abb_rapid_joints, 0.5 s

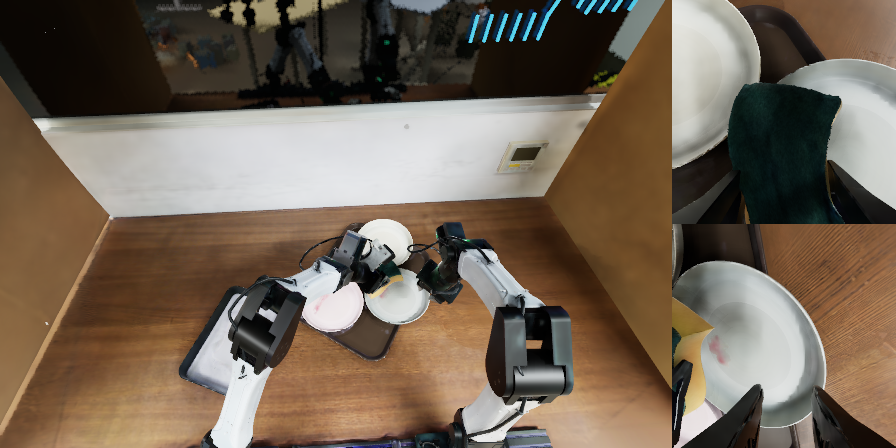R joints -2 97 71 -55 -9 44, 344 -234 101, 16 15 -98, -67 -70 -22, 30. L joints -35 128 90 -10 24 16, 423 -130 63, 26 -68 -68, -87 -47 13, 47. Camera -69 26 889, 65 -3 -76, -6 -100 -1
T_ROB_R: MoveAbsJ [-2.3,97.3,70.8,-54.6,-8.9,43.6], vmax, fine, tool0;
T_ROB_R: g_MoveTo 29.5;
T_ROB_L: MoveAbsJ [-35.0,127.6,89.7,-9.8,24.1,15.7], vmax, fine, tool0;
T_ROB_L: g_MoveTo 46.8;

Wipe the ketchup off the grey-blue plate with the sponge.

T_ROB_R: MoveAbsJ [-1.0,92.2,63.2,-52.8,-5.8,48.9], vmax, fine, tool0;
T_ROB_R: g_MoveTo 30.2;
T_ROB_L: MoveAbsJ [-35.4,124.3,87.2,-9.0,25.6,16.2], vmax, fine, tool0;
T_ROB_L: g_MoveTo 4.3;
